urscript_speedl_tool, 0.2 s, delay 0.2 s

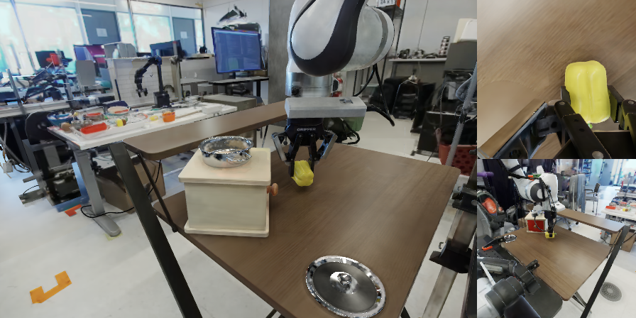R 134 248 527, -2 100 0, -100 -2 -5, 40. Camera 287, -1 37 93, 100 4 0

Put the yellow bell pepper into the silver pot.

speedl(in_tool([0.001, 0.004, -0.197, -0.01, 0.01, 0.01]), a=5)
rq_move(253)
